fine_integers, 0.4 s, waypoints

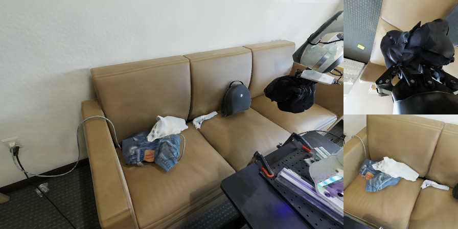R 435 -558 353, 25 -35 -90, 86 51 4, 48. Camera 43 607 835, 64 -38 -67, -46 -89 6
43486,-55817,35342,13567,23674,-2557,4820

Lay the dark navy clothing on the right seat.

43662,-68137,33195,15320,22319,-3646,855
